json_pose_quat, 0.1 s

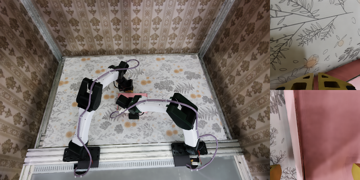R 259 -2 30, 40 -6 -91, 91 -4 41, 75. L 398 19 30, -5 -45 -89, -5 -89 45, 0. Camera -146 25 935, 52 -3 -86, -5 -100 1
{"right": {"position": [0.259, -0.002, 0.030], "rotation": [0.163, 0.710, 0.673, 0.131], "gripper": 0.075}, "left": {"position": [0.398, 0.019, 0.030], "rotation": [0.231, 0.972, -0.030, -0.018], "gripper": 0.000}}

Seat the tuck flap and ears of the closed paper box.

{"right": {"position": [0.261, 0.001, 0.027], "rotation": [0.157, 0.711, 0.670, 0.143], "gripper": 0.076}, "left": {"position": [0.398, 0.017, 0.026], "rotation": [0.233, 0.972, -0.035, -0.019]}}
